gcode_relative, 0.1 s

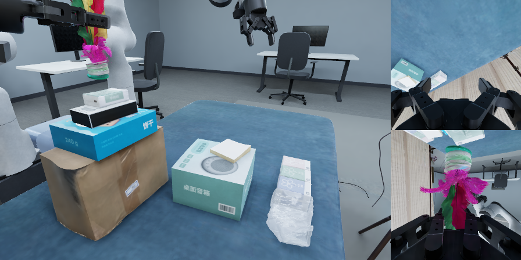R 399 -197 388, 51 85 -14, -86 52 0, 23. L 590 362 332, 34 -29 -90, 65 76 0, 85. Camera 751 -520 373, -40 82 -41, 90 44 1

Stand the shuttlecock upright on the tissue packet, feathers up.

T1 G91 G1 X1.9 Y-0.3 Z-0.5 A-0.3 B0.3 C-0.1 S22.9
T2 G91 G1 X0.0 Y0.0 Z0.0 A0.0 B0.0 C0.0 S84.7
